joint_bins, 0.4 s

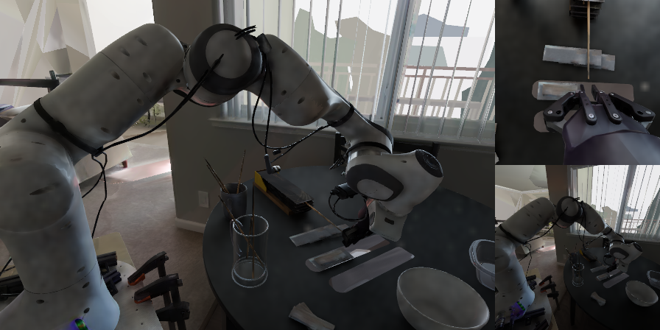R joints 1 54 -23 -85 55 119 49, 675 -112 39, 6 46 -89, 99 -13 1, 24. Camera 52 -504 562, 51 76 -39, 83 -56 1

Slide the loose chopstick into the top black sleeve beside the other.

128 128 128 128 128 128 128 69
